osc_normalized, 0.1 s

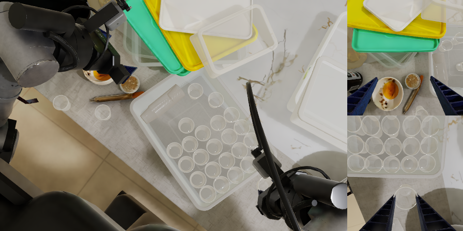R 302 -138 99, 7 24 -97, 96 -27 0, 40. L 340 326 166, 55 -13 -82, -25 -97 -2, 103. Camera 173 41 821, 18 14 -97, 61 -80 0

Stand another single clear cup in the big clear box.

[0.014, 0.079, 0.026, 0.007, 0.010, -0.021, 0.30, 0.000, 0.000, 0.000, 0.000, 0.000, 0.000, -1.00]
